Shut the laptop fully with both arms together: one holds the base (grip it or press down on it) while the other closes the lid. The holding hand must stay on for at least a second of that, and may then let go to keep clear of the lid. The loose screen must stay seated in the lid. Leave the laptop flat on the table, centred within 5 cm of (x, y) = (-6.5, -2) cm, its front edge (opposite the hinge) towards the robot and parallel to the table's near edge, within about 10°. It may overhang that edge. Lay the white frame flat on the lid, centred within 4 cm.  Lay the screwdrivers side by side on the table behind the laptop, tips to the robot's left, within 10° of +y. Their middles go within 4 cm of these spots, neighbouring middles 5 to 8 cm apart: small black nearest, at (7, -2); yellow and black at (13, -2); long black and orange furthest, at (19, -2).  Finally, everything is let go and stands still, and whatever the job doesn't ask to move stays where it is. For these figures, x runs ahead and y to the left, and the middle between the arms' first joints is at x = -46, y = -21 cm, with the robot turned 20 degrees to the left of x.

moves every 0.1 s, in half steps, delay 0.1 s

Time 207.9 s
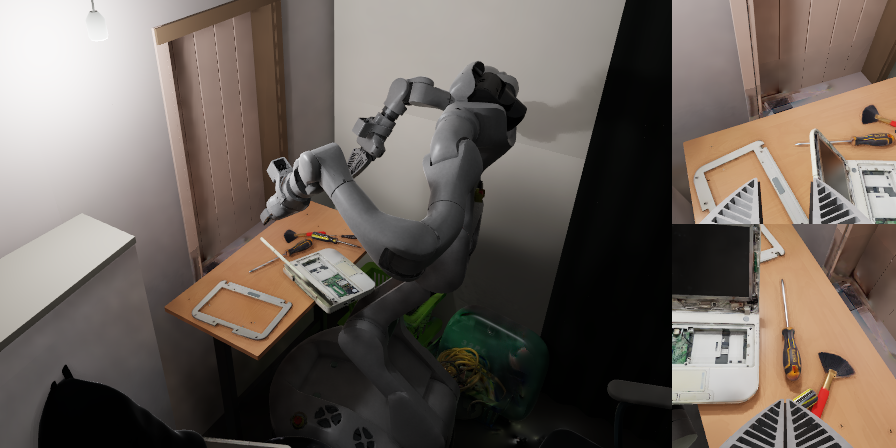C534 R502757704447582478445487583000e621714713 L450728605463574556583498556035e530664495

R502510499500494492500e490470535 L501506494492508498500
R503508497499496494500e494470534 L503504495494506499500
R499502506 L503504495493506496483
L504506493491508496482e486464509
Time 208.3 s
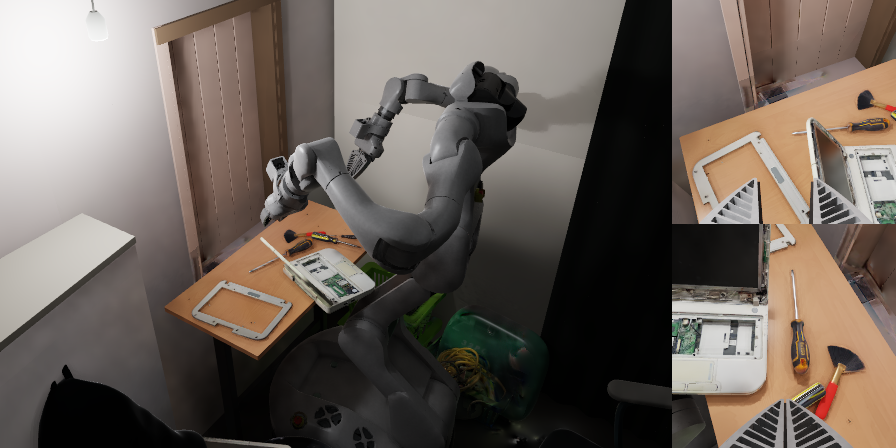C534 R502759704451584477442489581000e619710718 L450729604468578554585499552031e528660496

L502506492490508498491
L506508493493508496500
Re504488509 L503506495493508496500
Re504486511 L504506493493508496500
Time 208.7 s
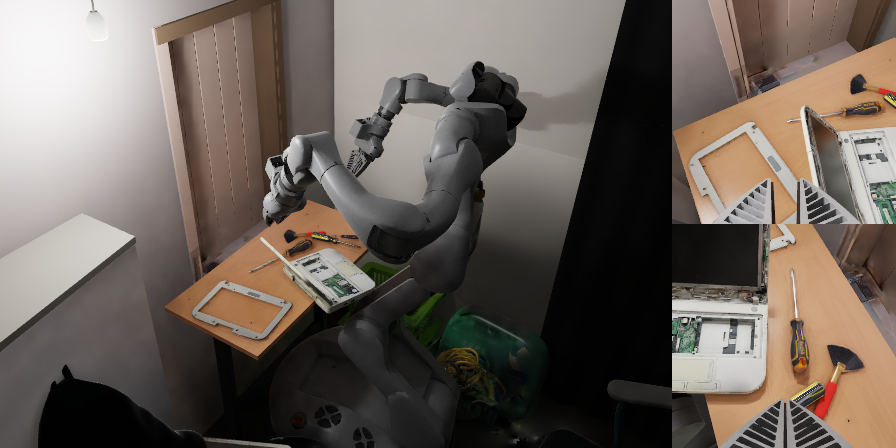C534 R502759703452584476442489581000e619709719 L451730603472581552588500547016e525654498

R501502506 L501504494494506499500
L501504494494506499483
L503506495493506496483
L503506495491508496500
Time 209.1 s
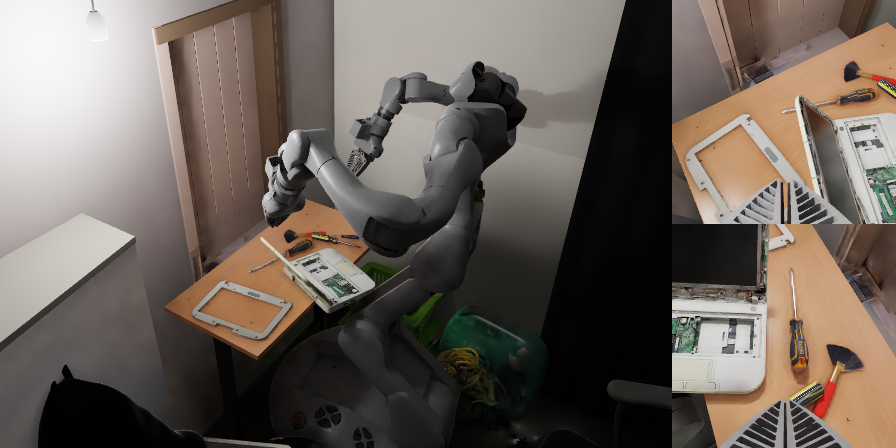C534 R502759704452584477442489581000e619708720 L452731602477584549590500543002e523651500

L497496495492508500500
L485474501495508505500
L492484500496508501500
L490482500495506503500
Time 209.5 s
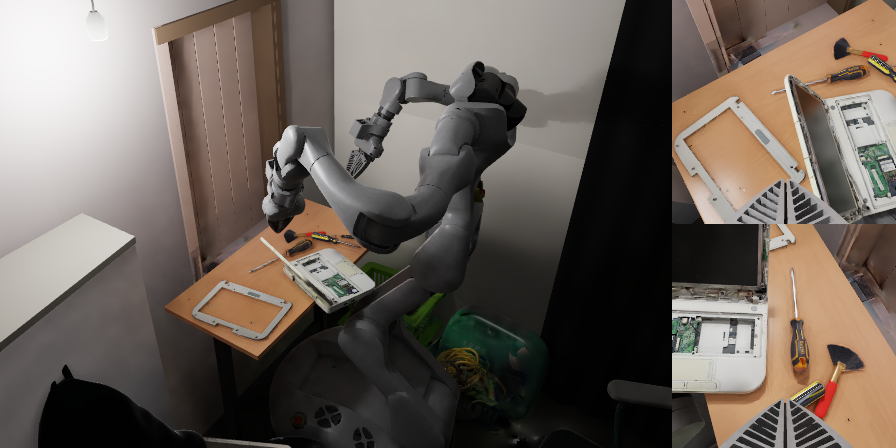C534 R502759704452584477442489581000e620708720 L454734600483587545593498538000e519651502

L489482502
Re503492507 L491484502
Re503492507 L498496500
hold
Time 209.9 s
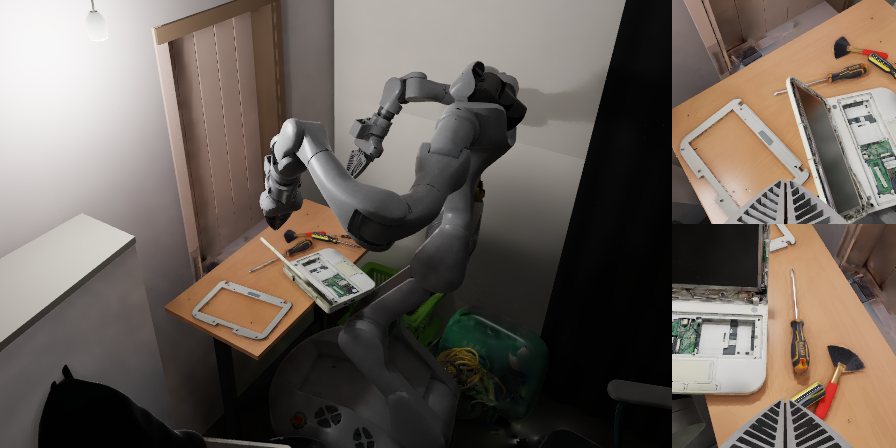C534 R502759704452584477442489581000e620707721 L453732601482588544593500536000e517650502

hold
hold
R497506497e500502500
R487528493498502500500e496510493
R474554488496504501500e489524485
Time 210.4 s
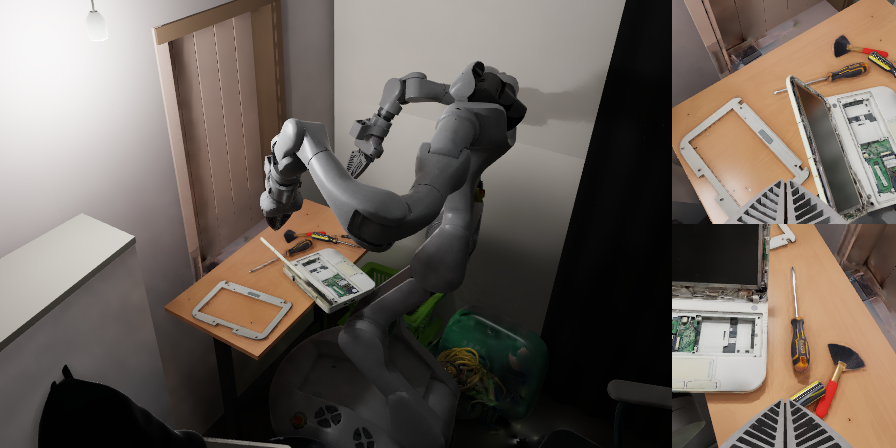C534 R502761703452585477442490581000e620708720 L453732600482588544593501536000e517651502

R461576483496506501500e485534478
R455594471498506501500e478540472
R450602460e472540469
R453606446e471540467
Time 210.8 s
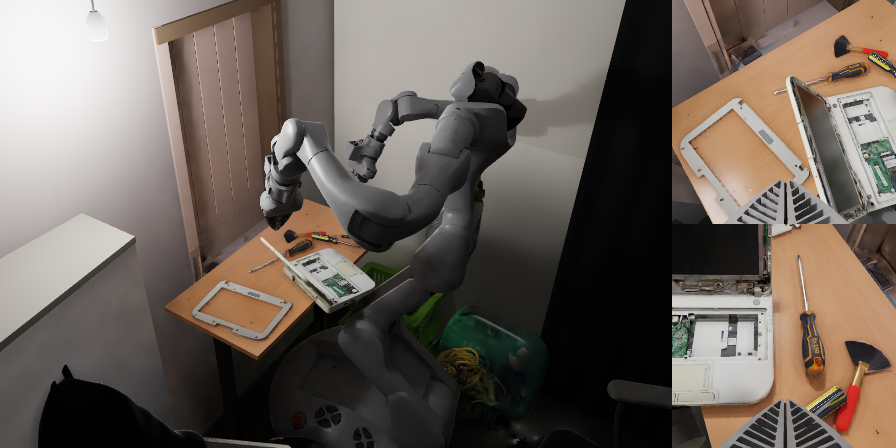C534 R496779697452584475444493583000e617714716 L453732600482588544593501536000e517651502

R457602439500500502500e466536468
R462592436501498502500e466532471
R466576443503498503500e469526476
R474554453503496503500e475518482
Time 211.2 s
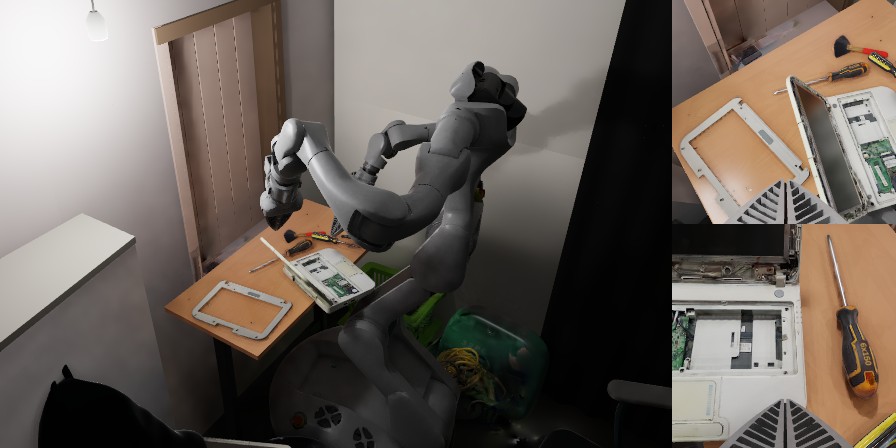C534 R491801683453585475443493582000e612720709 L453732600482588544593501536000e517651502

R481530475e482512490
R487508495e491504496
R493500503
R495498503
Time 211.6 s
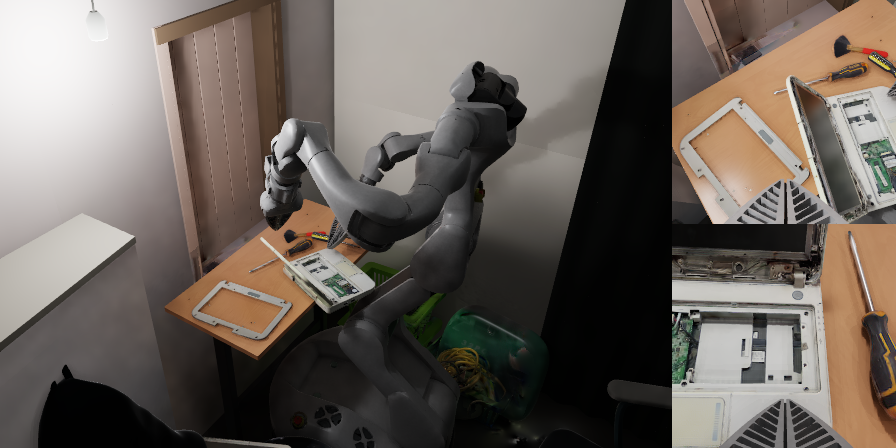C534 R488807678453584475442492581000e609723707 L453732600482588544593501536000e517651502

R497498503
R497498503
R497500503
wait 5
L500500502e500498502
L499502506502500499500e498500501
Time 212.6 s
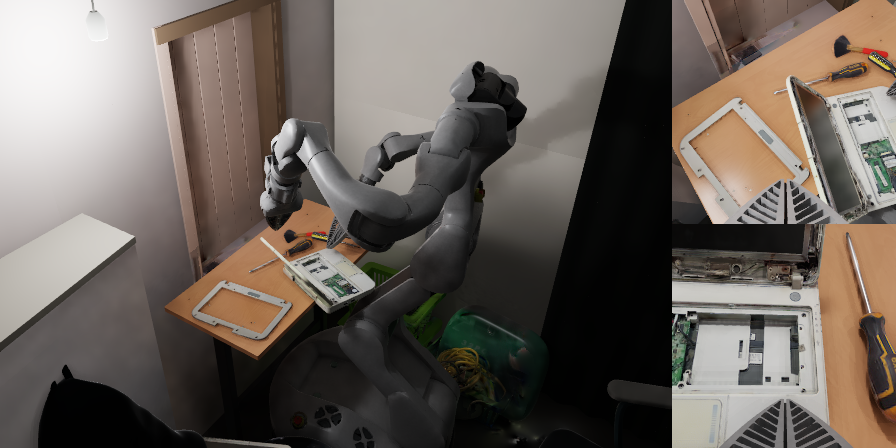C534 R488807678452584475442491581000e609723707 L453732600482588544593501536000e517651502

L497504512e496504501
L494508517507498497500e491508502
L486500525509498498500e491512502
L489510528509496496500e486516505
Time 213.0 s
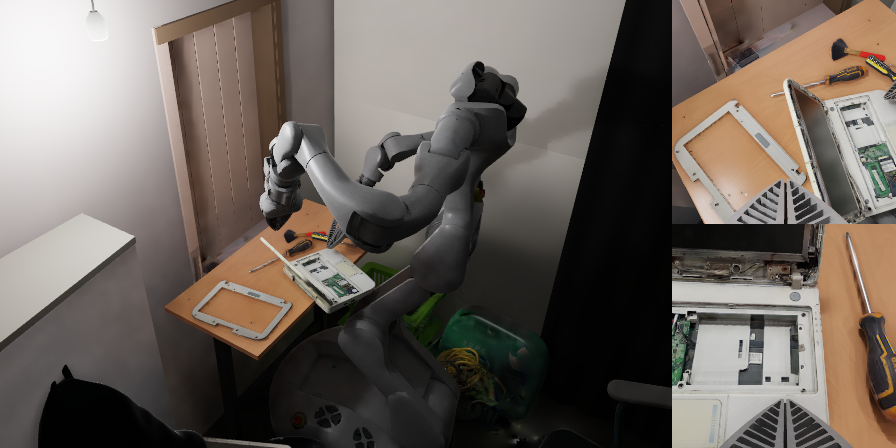C534 R488807678452584475442491581000e609723707 L453734602484587546593498536000e516652503

L483500539513496499500e485518505
L485504546513496497500e482520506
L488508551514496495500e477520511
L480500559515496497500e474518513
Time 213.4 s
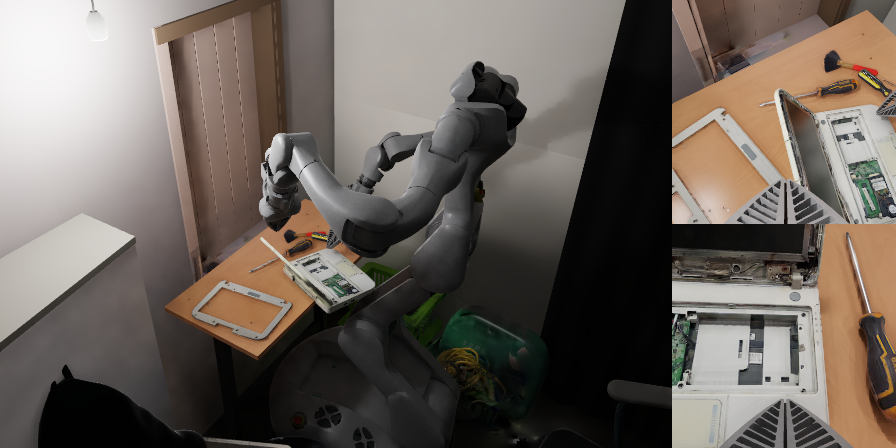C534 R488807678452584475442491581000e609723707 L453738609487585551592492538000e512656504

L483502564515496495500e472520516
L484500568515496495500e467518519
L483498572515498495500e464516522
L487500575513498497500e461512526
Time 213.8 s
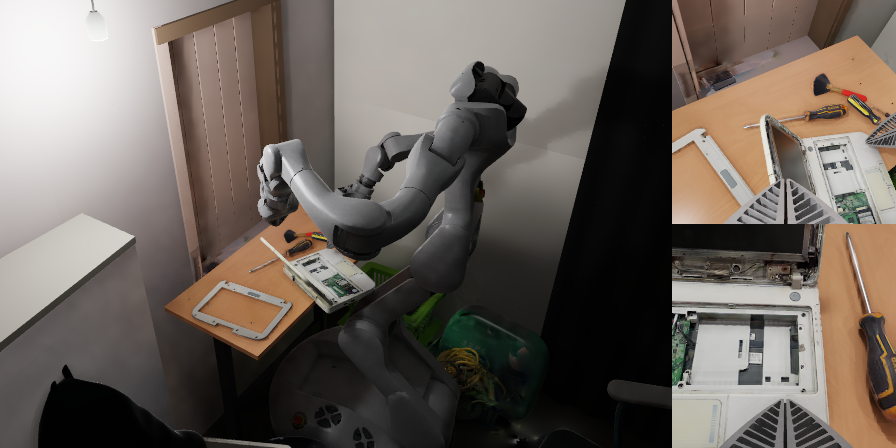C534 R488807678452584475442491581000e609723707 L452742621490581558591483539000e506659508

L488498577511498496500e458508529
L488496577509498496500e457504533
L487496575509498498500e457500535
L488498571506498499500e458494538
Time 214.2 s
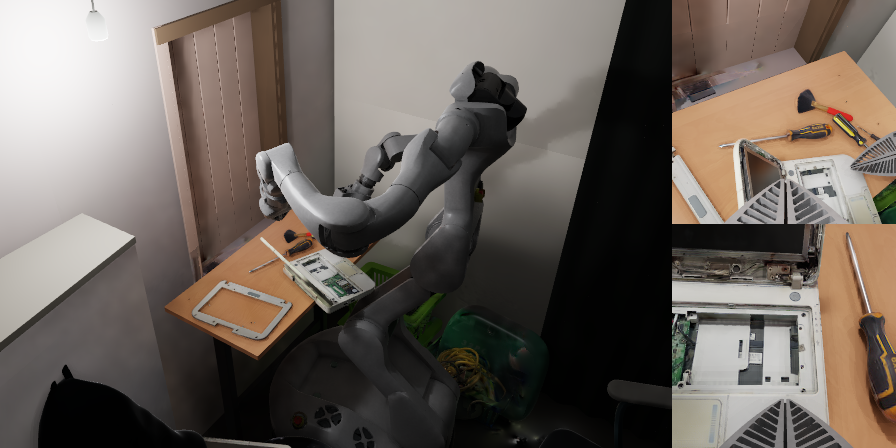C534 R488807678452584475442491581000e609723707 L453746634494578562589477538000e498662514

L491504564502496499500e458488539
L488504559500496500500e459482542
L484506550498498501500e461476542
L483508539495496503500e463472543
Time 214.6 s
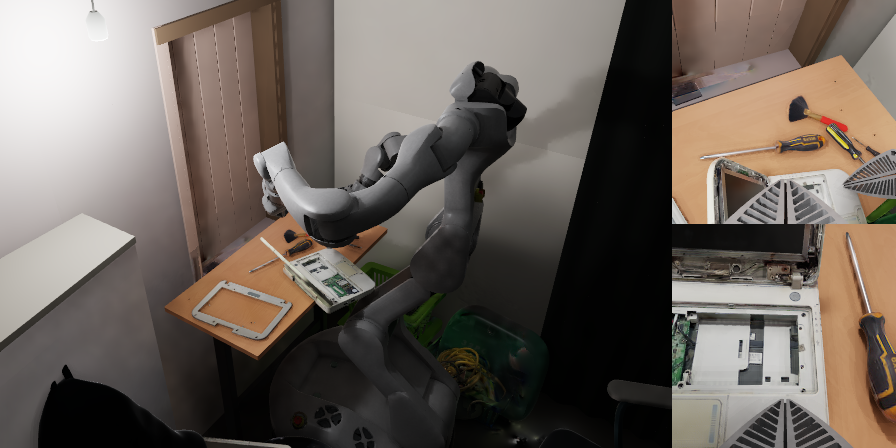C534 R488807678452584475442491581000e609723707 L454751645496579561588474540000e490660521

L479510528493494504500e468466540
L474514516491494504500e472464541
L466514506490494506500e474460539
L462514495488494507500e479458536
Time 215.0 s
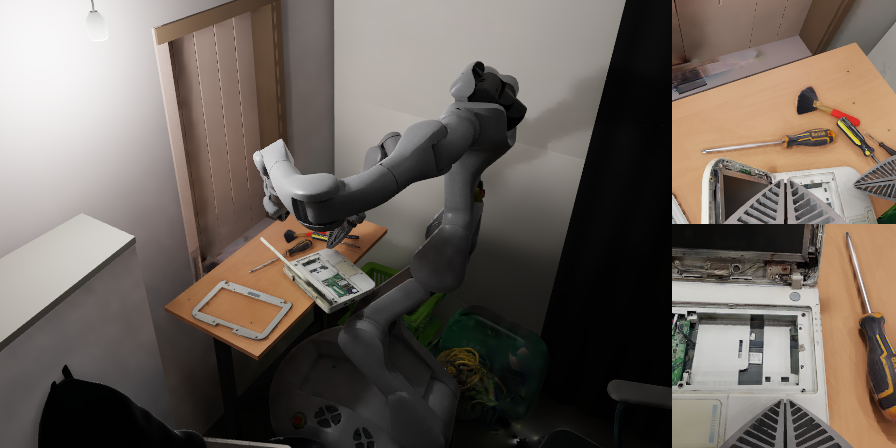C534 R488807678452584475442491581000e609723707 L453758648494583555587477544000e484654529

L458510486486492509500e482458533
L454510477485490511500e487458530
L452512468487490511500e490460524
L449506465488490509500e493460521
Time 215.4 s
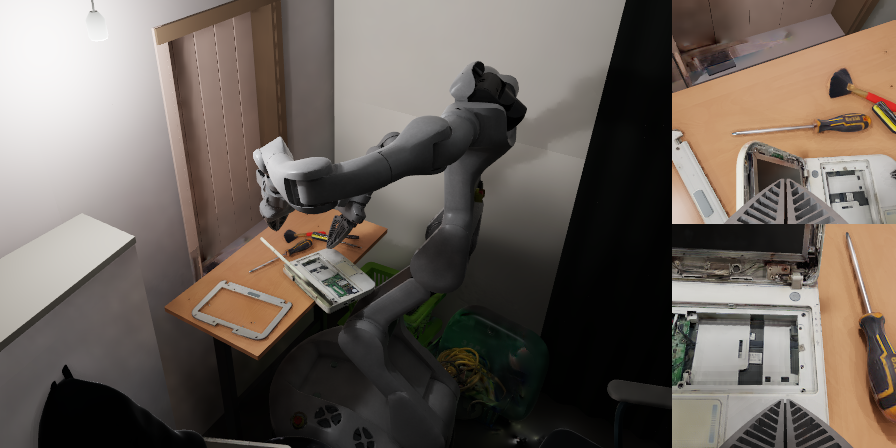C534 R488807678452584475442491581000e609723707 L448764643488588545585486550000e480647536

L449502463488490509500e495464519
L451500464489492510500e496468518
L457500465490492508500e499472514
L461496472492492508500e500476510
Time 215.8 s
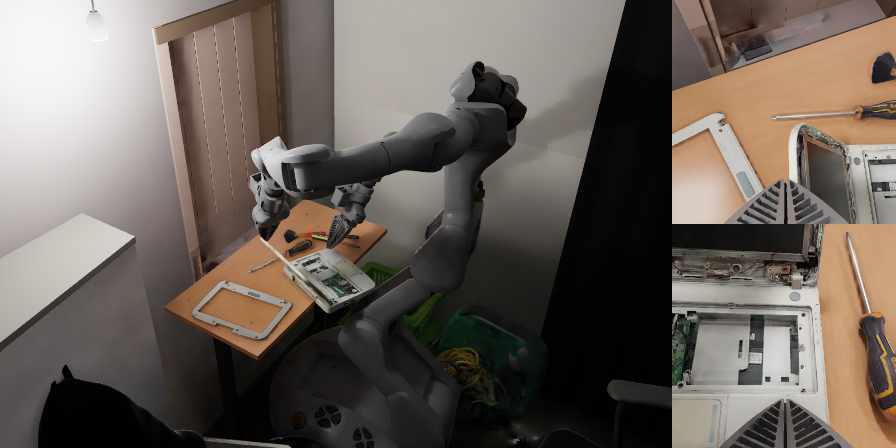C534 R488807678452584475442491581000e609723707 L440767635481591536583495556000e480641539

L470496479494494507500e501482506
L480496487e501488502
L489496495e500494500
L494498499
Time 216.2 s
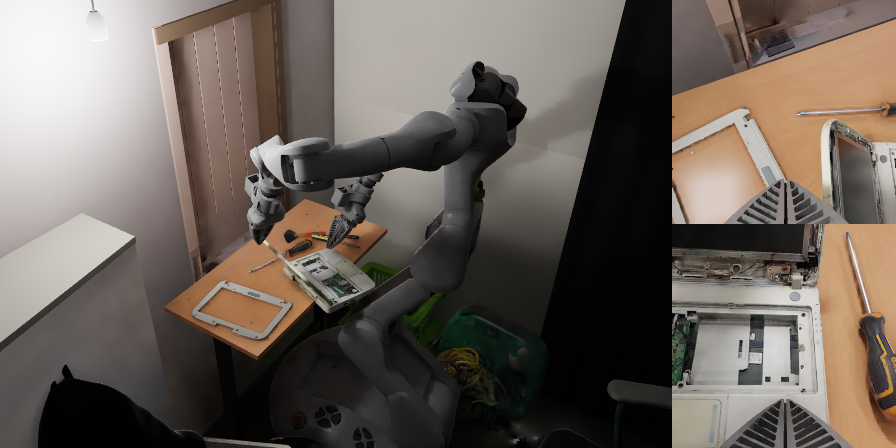C534 R488807678452584475442491581000e609723707 L436766631477592532582500558000e479638541

L496498499
L496498499
L496498499
hold
hold
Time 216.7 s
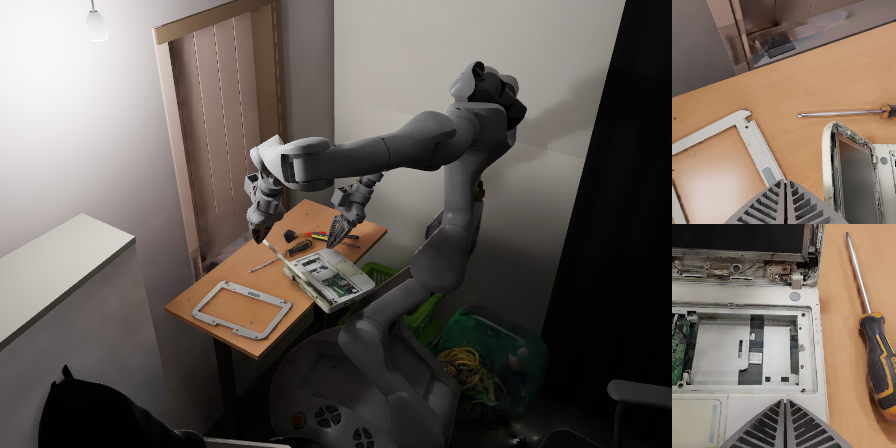C534 R488807678452584475442491581000e609723707 L436766631477592532581500558000e479638541

hold
R500508502 L499512498
R498516501 L500524500
R498514501 L502522500
R498512501 L504520501
R498514501 L502522500
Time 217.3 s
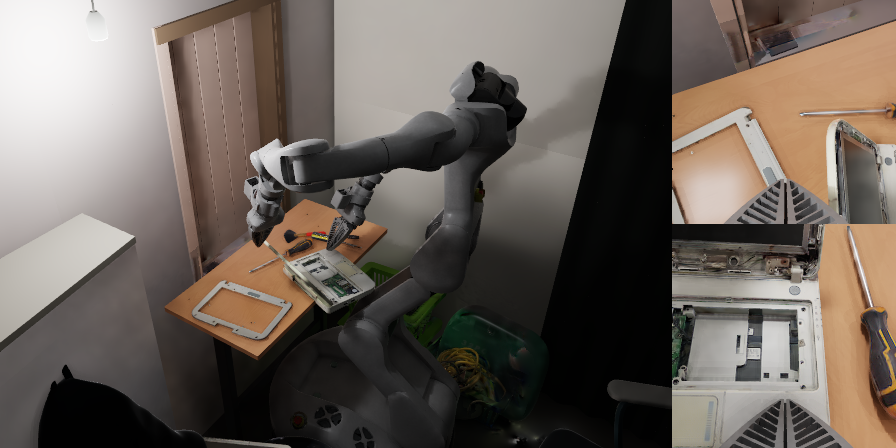C534 R488809678452584475442491581000e609723707 L435769631476592532581500559000e479640541

R498516501 L504524501
R500512502 L504522501
R503510503 L504520501
R506508501 L504520501
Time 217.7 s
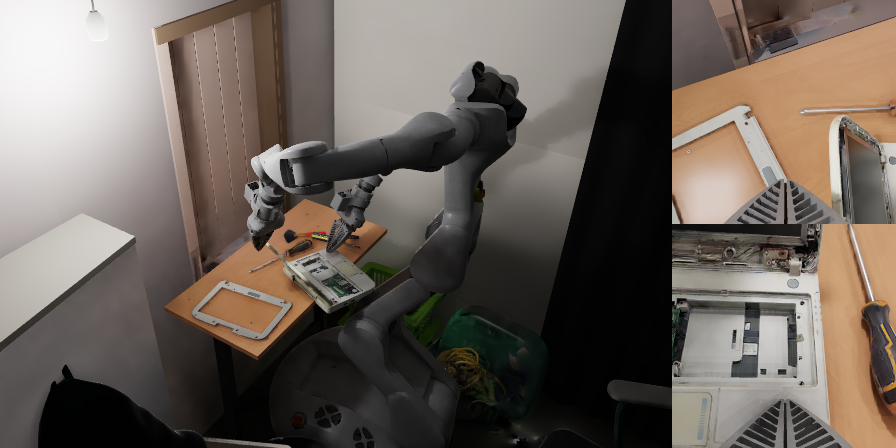C534 R487812679452584475442491581000e609723706 L435773631476592532581500559000e478641542

R508510502 L504518501
R509510504 L504516501
R509508504 L505514503
R509508504 L505514503
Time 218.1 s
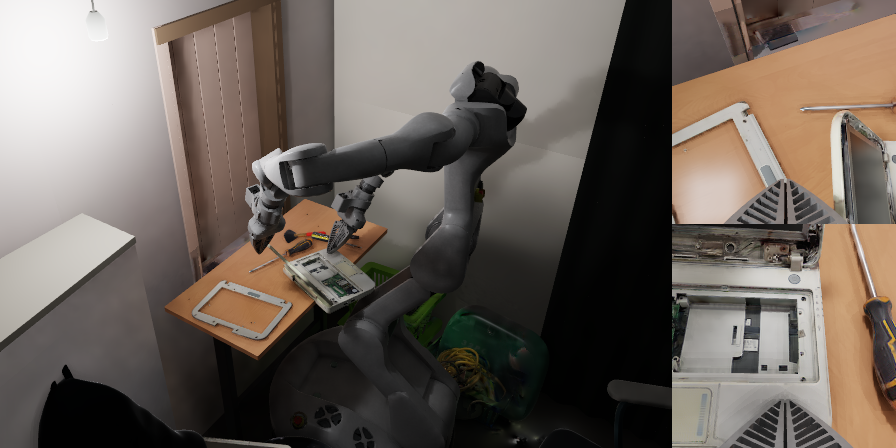C534 R488813679452584475442491581000e610723706 L436775631476592532581500559000e478643543

R511508505 L504512501
R513510505 L504510501
R515510508 L503510503
R515510508 L502510500
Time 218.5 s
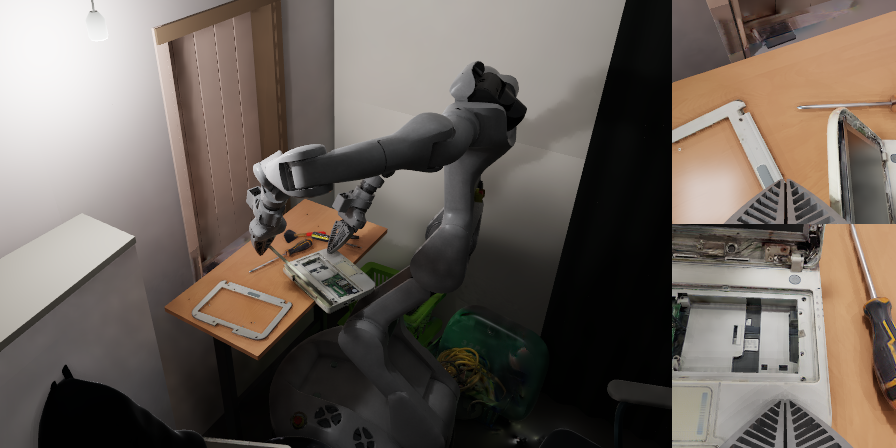C534 R488813679451583475442491581000e611723706 L436777632477592532581500559000e478644544

R513510505 L502508500
R513510505 L504506501
R511510505 L505506503
R511510505 L507508504
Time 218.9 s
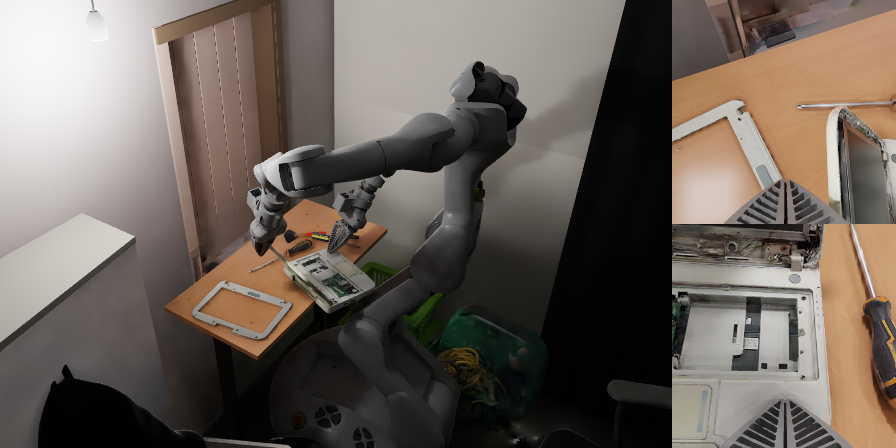C534 R488813679451583475442490581000e611723706 L436778632476592532581500559000e477645544

R511510505 L509508504
R511510505 L509508504
R511510505 L509508504
R511510505 L511508505
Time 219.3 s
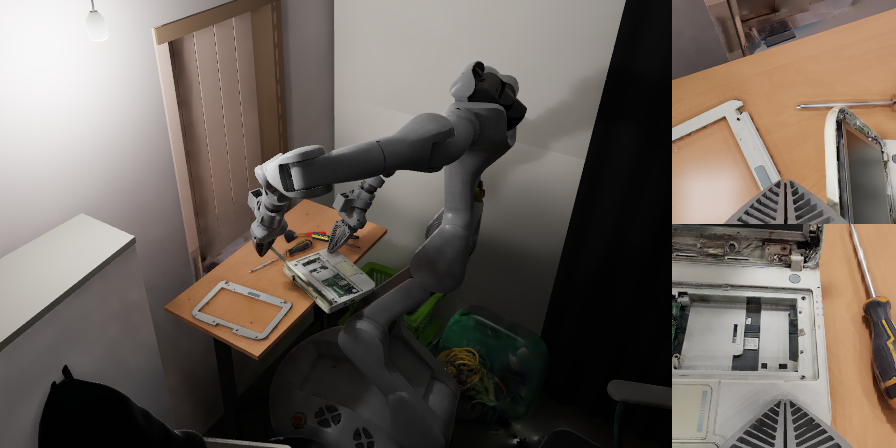C534 R488813679451583475442490581000e611723706 L437779633476592532581500559000e477645545

R511510505 L509506504
R511510505 L510504502
R511510505 L508504502
R511510505 L506502501
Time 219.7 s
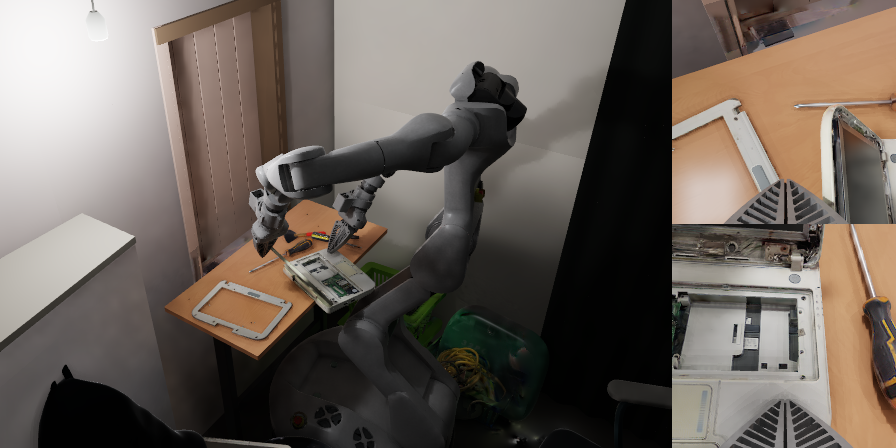C534 R488813679451583475442490581000e611723706 L438780633476592532581501559000e477645545

R511510505 L506502501
R511510505 L506502501
R511510505 L504502501
R511510505
R511510505
R511510505
R511510505
R511510505
R511510505
R511510505
R511510505
R511510505
R511510505 L511494507
R511510505 L520488513
R511510505 L525484516
R511510505 L526482518
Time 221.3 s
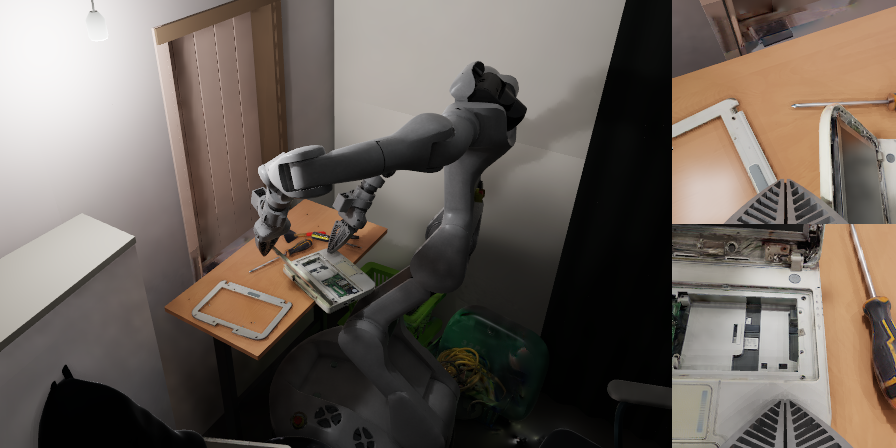C534 R488813679451583475442490581000e611723706 L439779634476592532581501559000e477645545

R511510505 L528484519
R511510505 L526484518
R511510505 L528484521
R511510505 L528486521
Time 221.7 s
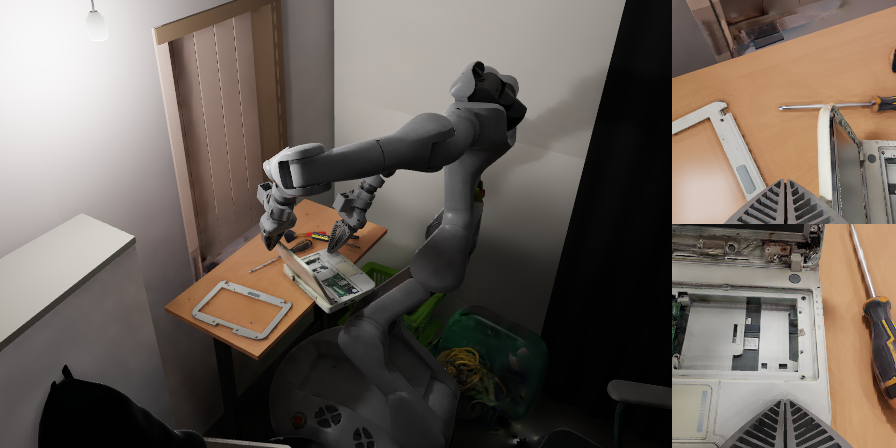C534 R488813679451583475442490581000e611723706 L444776637476592532581501559000e477644545

R511510505 L528486521
R511510505 L528488521
R511510505 L528488521
R511510505 L526488520
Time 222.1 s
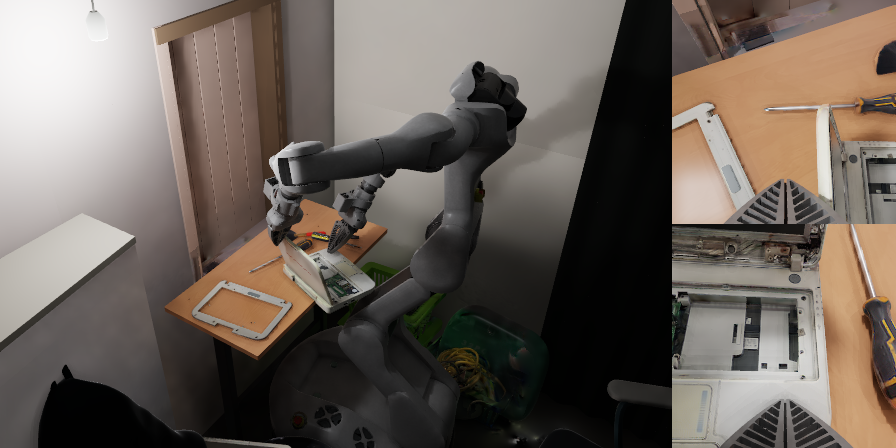C534 R488813679451583475442490581000e611723706 L448774640476592532581501559000e477643547

R511510505 L526490520
R511510505 L526492520
R511510505 L528492521
R511510505 L528492523
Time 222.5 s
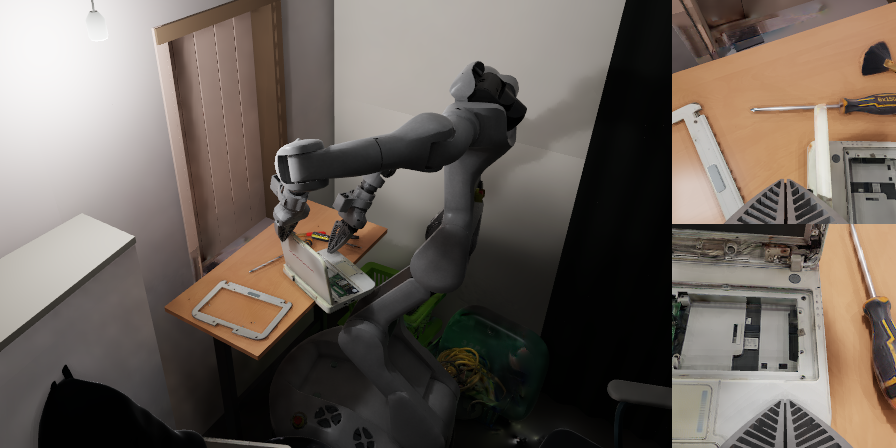C534 R488813679451583475442490581000e611723706 L453772643476592532581501559000e476643549

R511510505 L526494522
R511510505 L526494522
R511510505 L526496522
R511510505 L528496523
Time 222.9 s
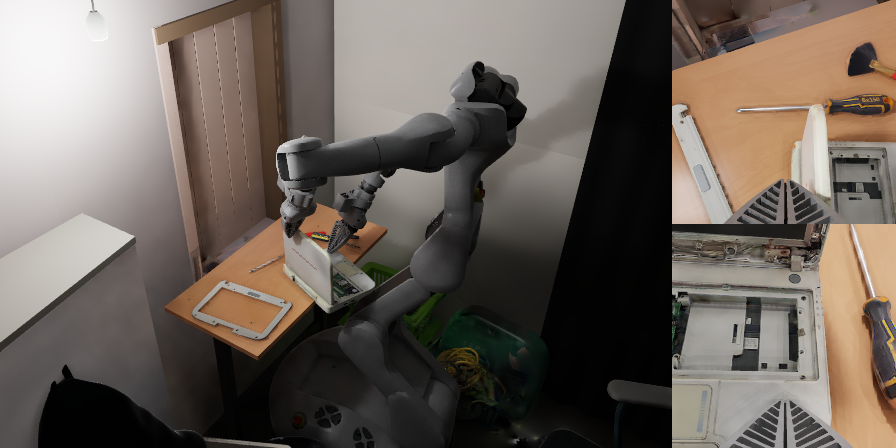C534 R488813679451583475442490581000e611723706 L458772647476592532581501559000e476643551

R511510505 L526498520
R511510505 L526498520
R511510505 L526500522e496492526
R511510505 L528500523e497490530
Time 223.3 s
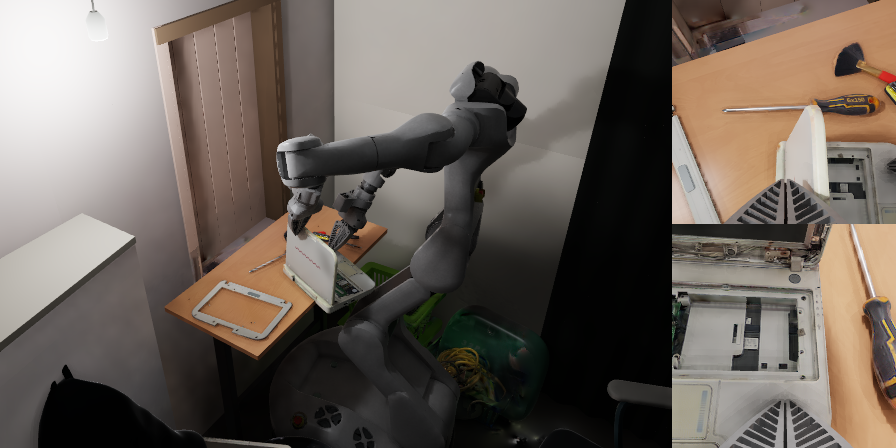C534 R488813679451583475442490581000e611723706 L463772650476592532581500559000e475644554

R511510505 L524498522
R511510505 L522500521
R511510505 L524504520
R513498507 L526506520
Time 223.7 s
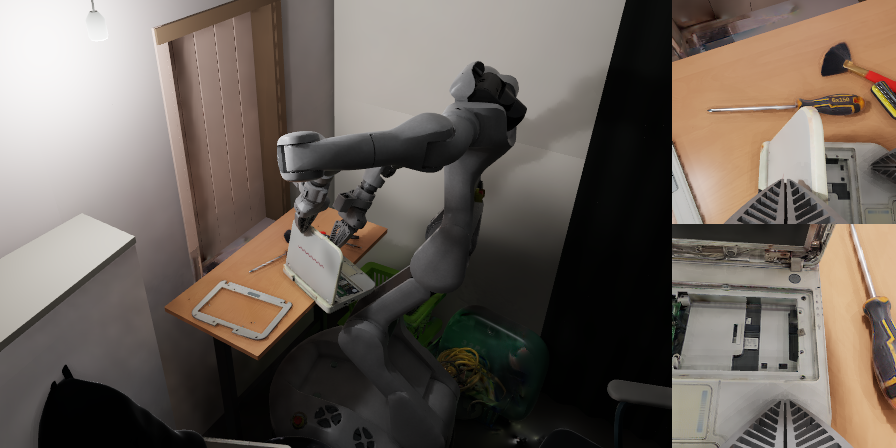C534 R488813679451583475442490581000e611723707 L467772654476592532581501559000e474643559

R514486509 L528506521e498492534
R513478507 L526506520e500486537
R513478505 L521502523
R516482510 L521504523
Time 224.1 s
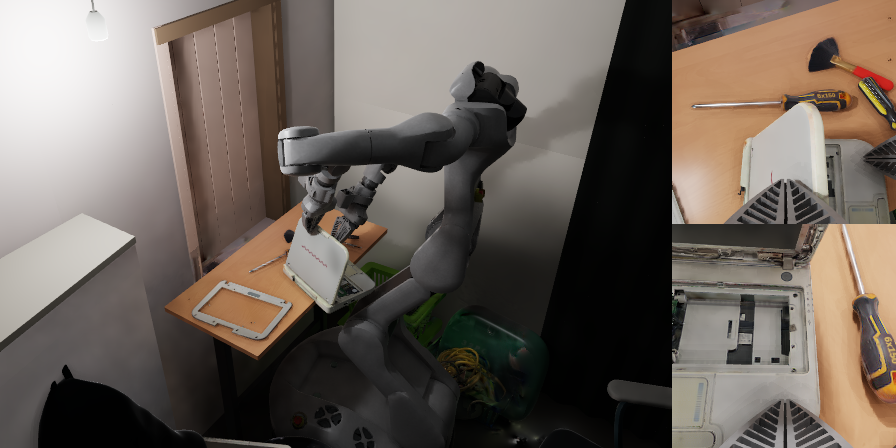C534 R489810682451584476443490581000e612722708 L472774657477592532581500559000e474643565

R520484513 L523510518
R521488515499500498514 L525514518504500501500
R523490516499500498514 L525514518e502496533
R521492515499500498513 L523516518503502503500e503492540
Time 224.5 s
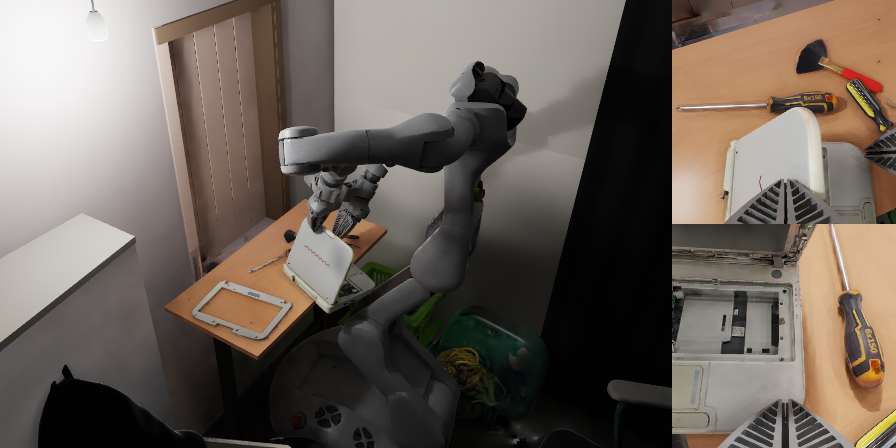C534 R492806687451584477443490582006e614719711 L477777660476591533581500559000e474645569

R522492513499498498511 L517508523503502503500
R521492515499498498509 L517512523503502503500
R521490515498498500506 L519518517503500503500
R521490515498500500510 L517522514e504506536
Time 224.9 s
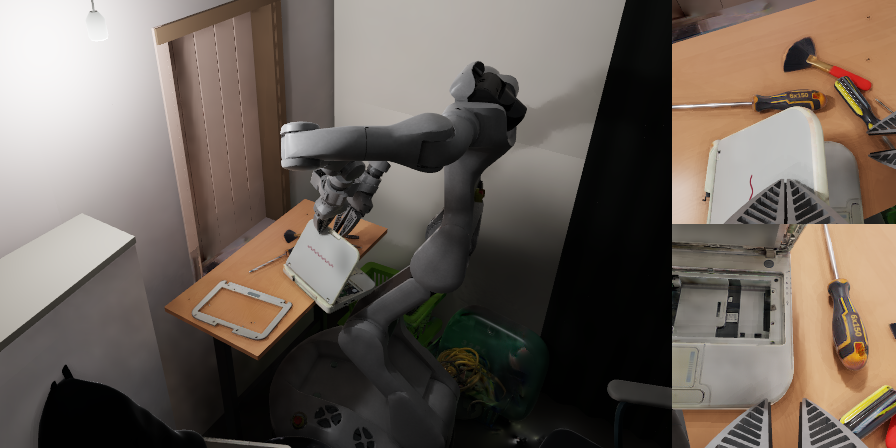C534 R494804692452585477443490581020e617716713 L481780663475590534581500558000e474646575

R522492513499500498509 L518524512503500503500e507500539
R522494513497498497506 L512516519
R521492515496498499510 L512516519505502503500
R523494518499500498509 L511522515
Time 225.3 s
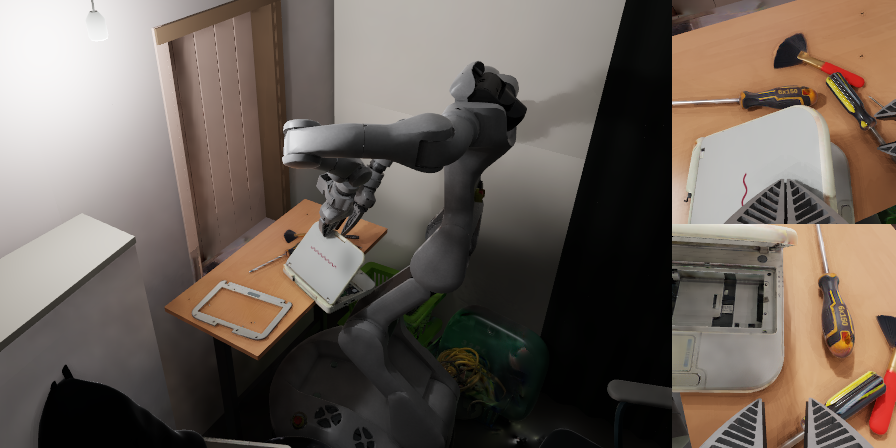C534 R497802696452584476443490581030e620713715 L484784665474589536581500558000e475648581

R525496514499500498506 L512526511e508510535
R521492515499500498510 L510526511503500503500e509508539
R522492513499498498510 L509522514505500503500
R521492515498498500506 L507520516
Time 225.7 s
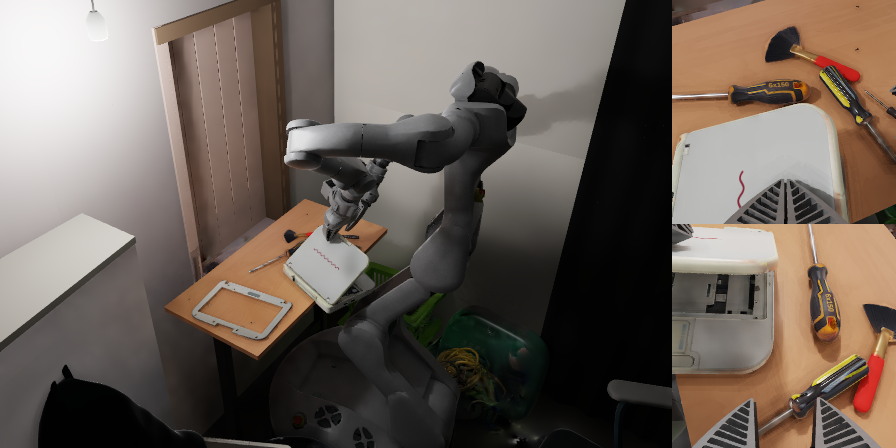C534 R500800701452585477443490581042e622710717 L487789667473589538581500558000e476651587

R517498506 L508526510503500503500
R515504495 L506528508e511518531
R508502492 L507530506503500503500e513514534
R503500495 L506524512
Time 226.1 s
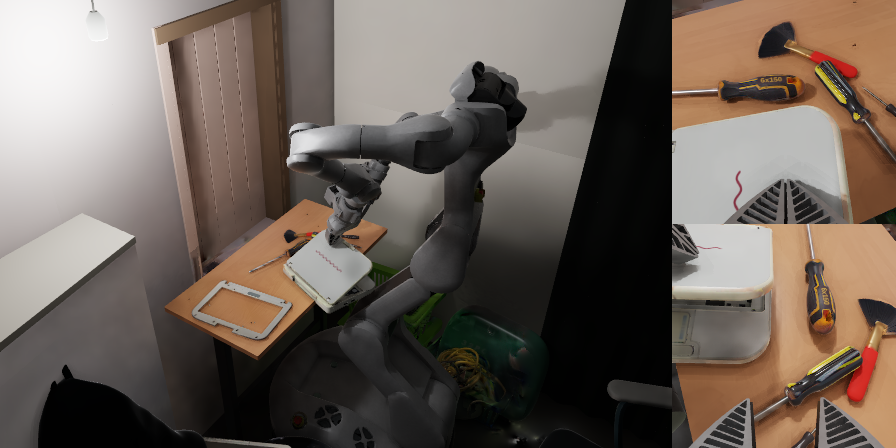C534 R502799703452584477442489581045e624708718 L489795668471587539581500559000e478656590

R504500493 L503524513
R504500493 L504526509
R503500497 L503518507
L501516506e511504523
